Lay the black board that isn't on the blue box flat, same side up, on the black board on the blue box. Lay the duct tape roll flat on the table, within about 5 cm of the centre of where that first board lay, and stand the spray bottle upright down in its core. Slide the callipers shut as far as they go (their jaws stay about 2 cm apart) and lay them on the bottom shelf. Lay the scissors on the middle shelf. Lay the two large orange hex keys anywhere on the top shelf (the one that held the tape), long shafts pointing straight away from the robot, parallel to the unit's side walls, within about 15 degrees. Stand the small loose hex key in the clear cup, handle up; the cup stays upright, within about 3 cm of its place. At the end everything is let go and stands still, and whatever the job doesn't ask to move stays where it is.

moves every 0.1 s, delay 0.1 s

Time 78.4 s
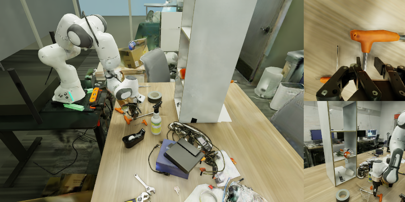C536 R466715483499600500450500587032e421551466

R505507500
R504507501
R503506501
R502503501
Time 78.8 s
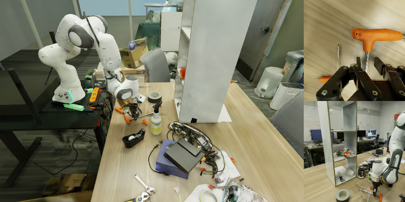C536 R467716483500600500450500586032e422552466

hold
hold
R499498499
R499498499
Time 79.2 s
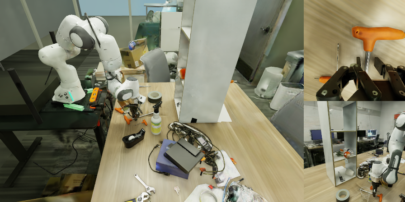C536 R467717484500600500449500586032e422553466

R499498499
R499498500
R499498500
R499498500
R499498500
R499498500
R499498500
R499498500
R499498500
R499498500
R499498500
R499498500
R499498500
R498498500500500500468
R498497500500500500468
R499498500500500500471
R499498500500500500480
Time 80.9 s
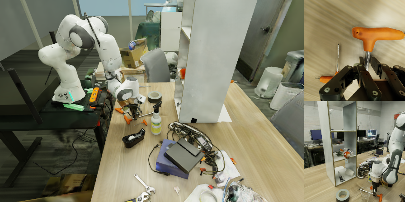C536 R467716483500600499449500586015e422552466

R500476501500500501488
R501452502500500501489
R503430505499500502489
R503416505498500503490
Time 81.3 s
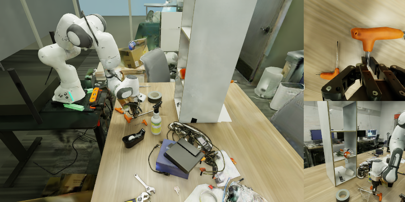C536 R469709485500600501451499587011e417546466

R501410507497500504490
R499411510496499505490
R498413511496499506490
R499415512496499506490
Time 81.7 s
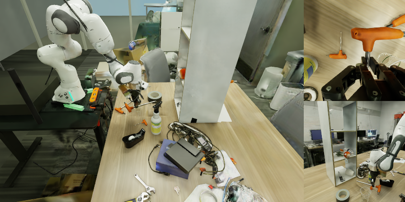C536 R471684488497600499453499588011e403531469

R501416512497500505490
R503416512497500505490
R505416512497500504490
R507415513497499504490e457470568
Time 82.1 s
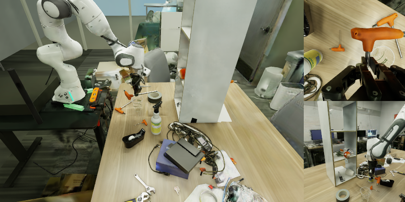C536 R471662493491600497455499589011e390519481

R511413514497499503490
R515411516498499502490
R514432514
R516432517500499500490
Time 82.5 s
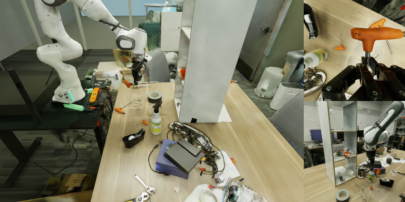C536 R473643495488599493457501590011e381513496

R516430521501499501490
R520421525503500501490
R519436523503499500490
R521432524504499499490
